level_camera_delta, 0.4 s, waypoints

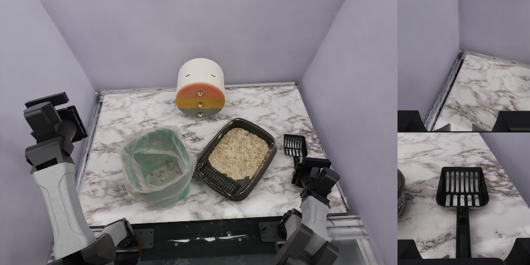R 422 901 351, 11 55 83, 99 -1 -13, 41. L -405 594 391, -30 52 80, 93 0 35, 30. Camera 925, -1 84 54, 100 1 0

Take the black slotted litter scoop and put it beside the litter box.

R502427506494500500499 L500500500500500500499
